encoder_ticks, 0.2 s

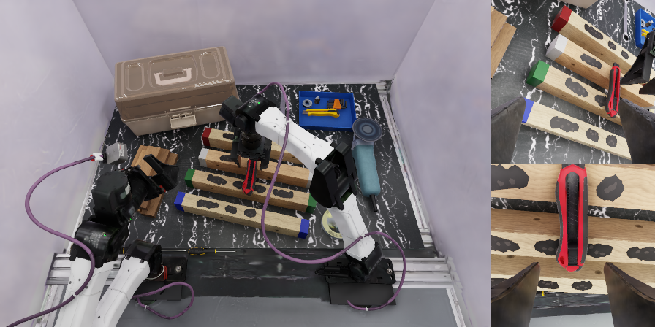R joints 46 128 125 -82 7 54, 297 14 136, 17 -2 -99, -14 -99 -1, 64. L joints -14 23 43 -41 -5 -36, 198 250 253, 92 -14 -36, 7 -85 52, 91. Camera -179 11 947, 51 2 -86, 1 -100 -2
2576,3503,3473,1120,2129,2663,64,1889,2308,2536,1577,1995,1643,91

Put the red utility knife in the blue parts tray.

2575,3492,3405,1204,2131,2662,64,1889,2308,2536,1577,1995,1643,91
